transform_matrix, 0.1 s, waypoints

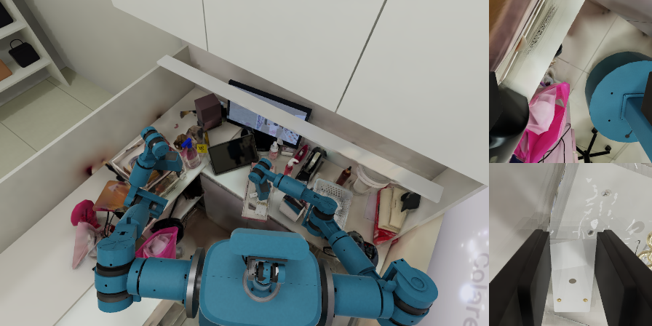R 509 -5 29, 3 3 -100, -95 -30 -4, 22. L 470 405 230, 4 -3 -100, -2 -100 3, 72. Camera -110 48 1288, 53 2 -85, 8 -100 2
right matrix: 0.303 -0.952 0.029 0.509 -0.953 -0.303 0.026 -0.005 -0.016 -0.036 -0.999 0.029; gripper: 0.022
left matrix: 0.999 -0.023 0.035 0.470 -0.022 -0.999 -0.031 0.405 0.036 0.030 -0.999 0.230; gripper: 0.072

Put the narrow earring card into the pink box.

right matrix: 0.301 -0.953 0.026 0.509 -0.953 -0.301 0.022 -0.005 -0.014 -0.031 -0.999 0.029; gripper: 0.061
left matrix: 0.999 -0.023 0.035 0.469 -0.022 -0.999 -0.031 0.406 0.036 0.030 -0.999 0.230
